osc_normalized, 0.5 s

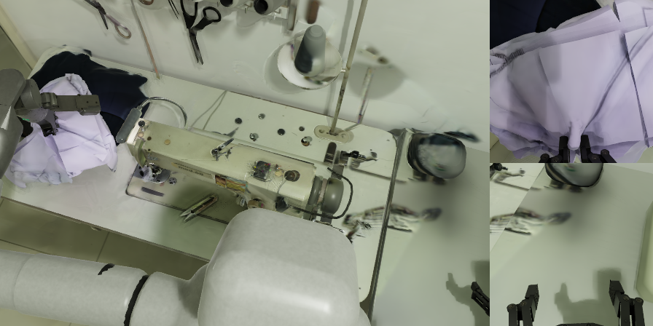R 262 -442 179, 78 28 -56, 35 -94 2, 72. L 354 628 192, 27 21 -94, -83 -44 -34, 11. Camera -35 22 1131, 40 12 -91, 28 -96 0

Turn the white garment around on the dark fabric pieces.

[0.000, 0.000, 0.000, 0.000, 0.000, 0.000, -1.00, 0.020, 0.037, -0.003, 0.218, 0.166, -0.765, 1.00]
